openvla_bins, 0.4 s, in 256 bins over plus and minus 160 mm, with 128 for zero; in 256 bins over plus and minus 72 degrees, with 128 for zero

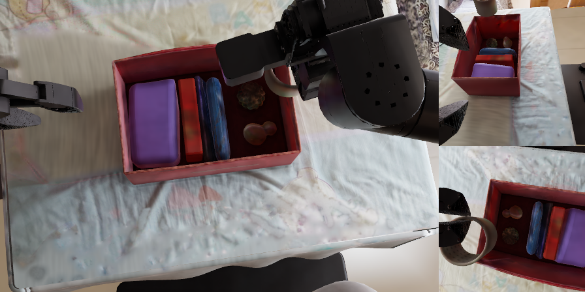R 122 -91 846, 0 19 98, -30 -94 18, 6. L -219 -43 785, 49 11 86, -86 20 47, 75. Camera 1014, 0 -19 -98

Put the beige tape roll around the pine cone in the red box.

94 131 131 128 129 134 0 128 128 128 128 128 128 212
